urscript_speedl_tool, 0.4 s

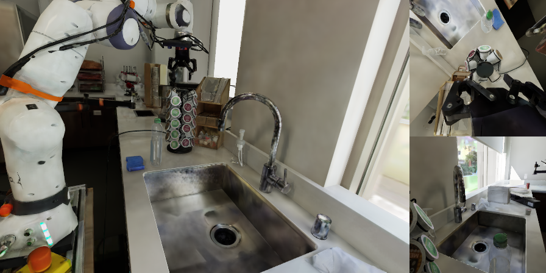R -115 61 1078, 0 100 0, -95 0 30, 88. Camera 452, 2 32 95, 100 -7 0

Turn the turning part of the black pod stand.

speedl(in_tool([-0.004, -0.007, 0.066, 0.00, 0.01, -0.06]), a=5)
rq_move(0)
